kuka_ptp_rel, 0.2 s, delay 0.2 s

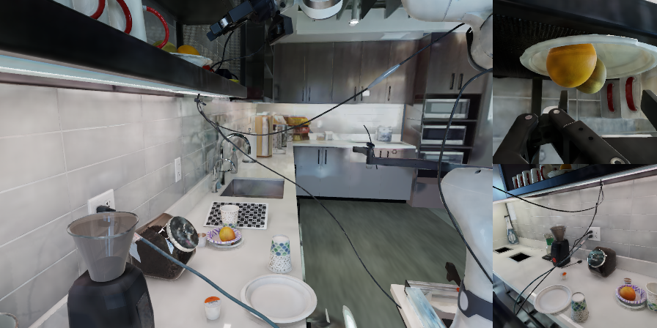R joints 38 -17 -47 -95 26 131 -46, 635 -106 743, 78 35 -52, -41 91 -1, 74. Camera 396 632 575, 20 -96 -20, -98 -20 0

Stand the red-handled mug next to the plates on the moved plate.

PTP_REL {A1 2.88, A2 -1.28, A3 1.27, A4 -4.29, A5 1.07, A6 8.14, A7 -0.10}
GRIP(73.5)
